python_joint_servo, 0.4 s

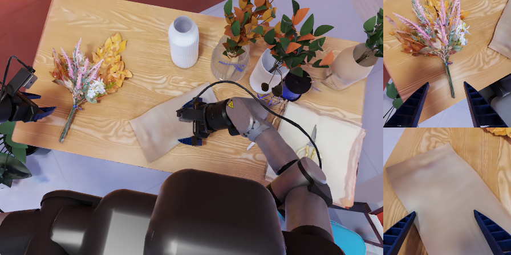R joints -43 -14 45 -53 100 -58 8, 321 77 15, -14 67 -73, 99 16 -4, 101. L joints 23 71 22 -92 -83 -67 -46, 282 488 179, 33 -30 -90, -42 -90 14, 61. Camera 117 8 1160, 17 3 -98, 18 -98 0
right.servo_j([-0.752, -0.243, 0.779, -0.920, 1.744, -1.007, 0.138])
right.gripper.move(0.101)
left.servo_j([0.403, 1.235, 0.377, -1.598, -1.455, -1.175, -0.801])
left.gripper.move(0.061)

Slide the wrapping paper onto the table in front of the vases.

right.servo_j([-0.889, -0.142, 0.721, -0.609, 1.673, -1.021, -0.025])
right.gripper.move(0.102)
left.gripper.move(0.062)
